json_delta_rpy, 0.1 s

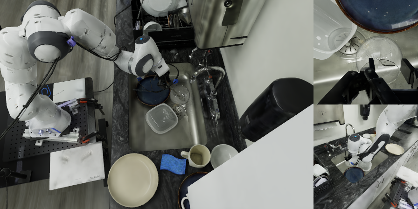R 639 79 -3, 33 -16 -93, 43 90 -1, 45. Camera 464 -521 974, 8 44 -89, 98 -20 -1

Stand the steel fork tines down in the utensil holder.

{"arm": {"position": {"x": -0.1, "y": -0.2, "z": -1.5}, "grip": 0.52}}
